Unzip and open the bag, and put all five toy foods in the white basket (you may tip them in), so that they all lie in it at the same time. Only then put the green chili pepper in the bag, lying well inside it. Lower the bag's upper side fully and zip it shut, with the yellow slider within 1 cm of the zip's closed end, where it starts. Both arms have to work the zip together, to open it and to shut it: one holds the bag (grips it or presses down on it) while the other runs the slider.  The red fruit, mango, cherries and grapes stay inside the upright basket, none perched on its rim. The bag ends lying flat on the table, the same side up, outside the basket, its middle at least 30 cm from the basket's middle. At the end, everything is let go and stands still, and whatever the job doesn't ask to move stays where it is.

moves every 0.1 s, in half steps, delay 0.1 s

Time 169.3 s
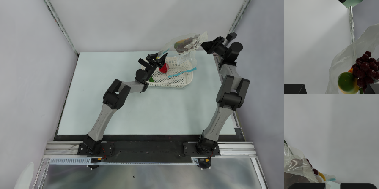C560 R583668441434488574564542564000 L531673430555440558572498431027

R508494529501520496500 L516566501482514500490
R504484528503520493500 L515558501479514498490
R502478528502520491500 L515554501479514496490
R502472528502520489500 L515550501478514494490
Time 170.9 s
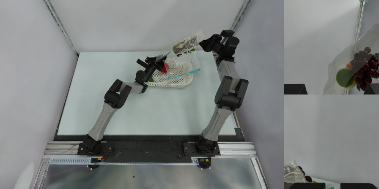C560 R582669447444498583576539552000 L531684432556447564563477426026

L502504498
L502504498
L502504500
hold
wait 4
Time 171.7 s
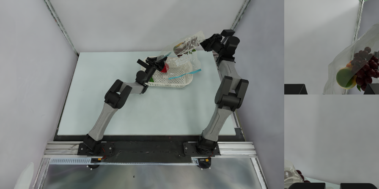C560 R582668447444498583576539552000 L532684432556447564563477426026

hold
hold
hold
R500506500 L496496501
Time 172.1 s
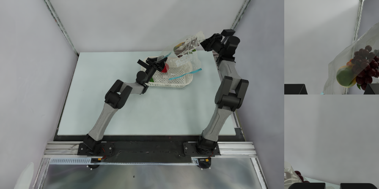C560 R582668447444498583576539553000 L532685432556448564564477426026

R500506500 L496496501
R500510508493496506500 L492492493490498502490
R497514517488492509500 L487486488479496506490
R494516522484488512500 L484476483469494509490
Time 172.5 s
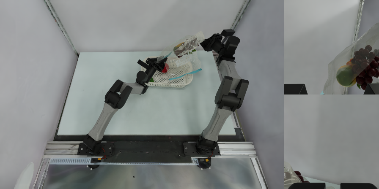C560 R582668447443499582575540553000 L532686431557451566563475427026

R491518526482486514500 L482458481469492509490
R490526522477486515500 L480454482467490507490
R492534522473486516500 L480456484465492507490
R492536518471486516500 L482450483463492508490
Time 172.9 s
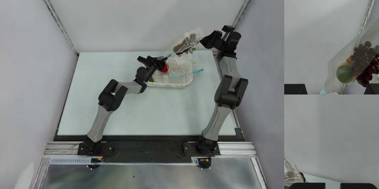C560 R581666449438502579570548553000 L531681428558470576567464435026

R489534515469486519500 L482446483460492506490
R490536510468488521500 L482444483458492507490
R489538508466488522500 L483440487458492507490
R491540504466490522500 L484440493460494504490
